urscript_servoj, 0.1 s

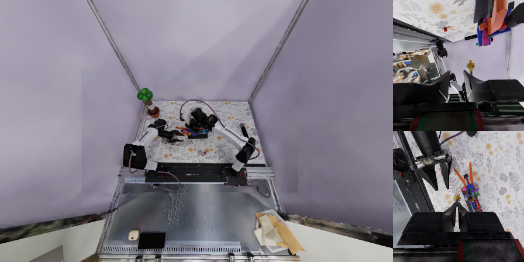R joints 50 97 98 -50 -14 -18, 253 44 240, 23 64 -73, 95 -31 3, 6. L joints -9 81 53 -52 55 -90, 220 111 173, -4 -83 -56, 97 -16 18, 36. Camera -175 -4 972, 50 0 -87, 1 -100 0
servoj([0.8678, 1.6999, 1.7162, -0.8784, -0.2468, -0.3070]) # right
rq_move(237) # right
servoj([-0.1634, 1.4179, 0.9194, -0.9066, 0.9633, -1.5636]) # left
rq_move(150) # left

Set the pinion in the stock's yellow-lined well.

servoj([0.8229, 1.8530, 1.9191, -1.0813, -0.1092, -0.1370]) # right
rq_move(255) # right
servoj([-0.2032, 1.4219, 0.9690, -0.8659, 0.8428, -1.4163]) # left
rq_move(149) # left
